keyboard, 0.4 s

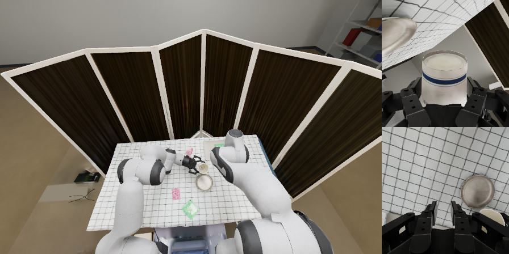R 204 903 486, 0 100 0, -94 0 -33, 22. L 56 1036 543, 94 11 -33, 33 -55 77, 64. Camera 1158, -2 73 68, 100 3 0

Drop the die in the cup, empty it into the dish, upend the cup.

R> d28 s6 q1 L> d4 f17 w8 i15 e4 j5
